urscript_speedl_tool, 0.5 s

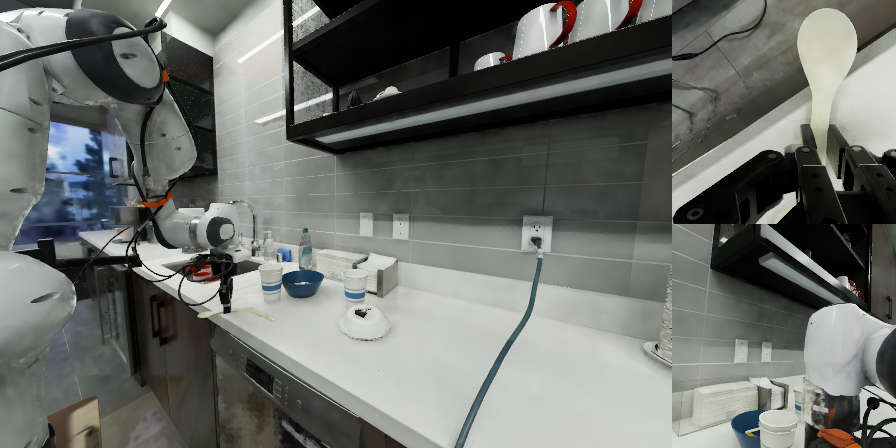R -361 346 697, 0 100 0, -33 0 94, 14. Camera 359, 0 9 100, 100 0 0

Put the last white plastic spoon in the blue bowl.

speedl(in_tool([0.051, 0.000, -0.018, 0.00, 0.00, 0.01]), a=5)
rq_move(254)
